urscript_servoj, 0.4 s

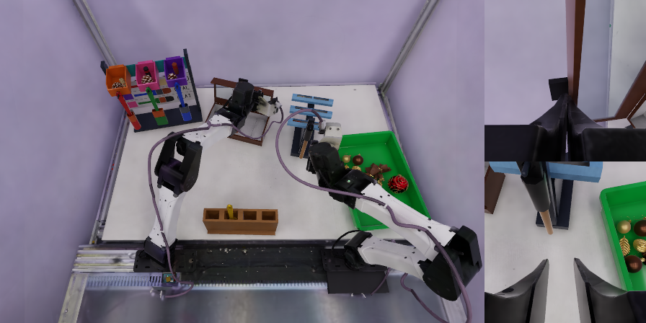R joints 38 60 43 -19 38 24, 292 -192 191, 87 -8 -49, -9 -100 0, 28. L joints -31 128 100 7 -12 86, 592 37 188, 88 -29 -36, -34 12 -93, 0. Camera -157 29 973, 48 2 -88, 0 -100 -3
servoj([0.6685, 1.0461, 0.7516, -0.3366, 0.6657, 0.4145]) # right
rq_move(174) # right
servoj([-0.5379, 2.2366, 1.7456, 0.1161, -0.2015, 1.4998]) # left
rq_move(255) # left

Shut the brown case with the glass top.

rq_move(171) # right
servoj([-0.5315, 2.2630, 1.7645, 0.1511, -0.2055, 1.5046]) # left
